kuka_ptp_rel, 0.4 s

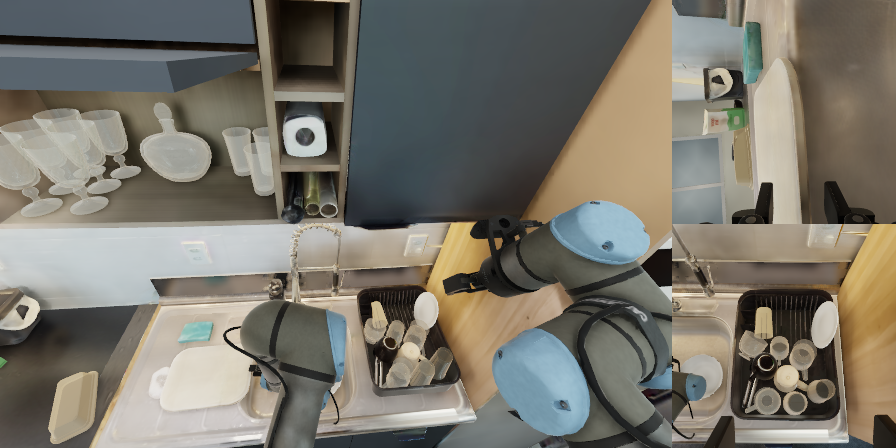R joints -73 -55 -112 -79 82 14, 374 -325 719, 44 -3 -90, 1 -100 4, 88. L joints -108 -158 -106 -39 164 -35, 490 228 135, 18 95 -24, -5 -24 -97, 37. Camera 43 12 1183, 77 -10 -63, -9 -99 4

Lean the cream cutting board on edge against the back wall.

L: PTP_REL {A1 0.77, A2 -0.93, A3 -0.34, A4 3.29, A5 0.98, A6 2.00}
L: GRIP(36.0)
